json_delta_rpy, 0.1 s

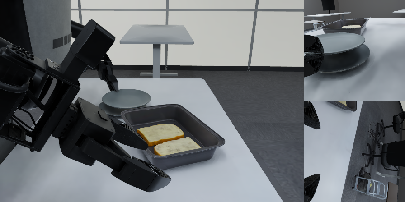R 368 -437 219, 74 32 -59, 38 -92 -3, 92. L 170 384 56, 47 -76 -45, -22 40 -89, 3. Camera 367 -825 478, -3 93 -36, 100 3 0

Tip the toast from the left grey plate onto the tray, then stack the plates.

{"left": {"position": {"x": 3.8, "y": 0.3, "z": -0.7}, "rotation": {"roll": 0.5, "pitch": 0.1, "yaw": 0.2}, "grip": 0.00}}
